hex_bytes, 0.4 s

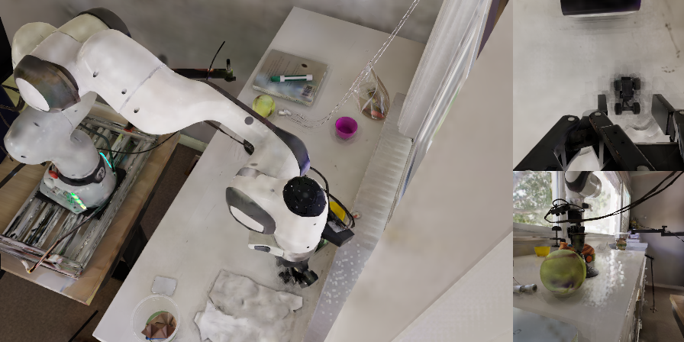R 70 973 352, -2 100 1, 61 2 -79, 48. Camera 1009, 0 85 53, 100 0 0

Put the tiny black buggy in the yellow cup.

7F97FD8888098047EA724
